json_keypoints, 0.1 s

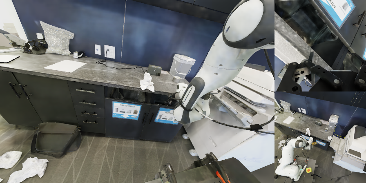R 649 -114 -30, 71 -13 -69, -38 76 -53, 88. Camera 122 343 380, 81 -26 -53, -19 -97 18
{"arm": {"points": [563.7, -98.9, 53.2, 669.8, -155.0, -0.7, 628.7, -73.2, -58.3]}}

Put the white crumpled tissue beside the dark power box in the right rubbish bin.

{"arm": {"points": [571.1, -85.2, 100.7, 679.7, -129.4, 40.8, 618.8, -63.9, -20.2]}}
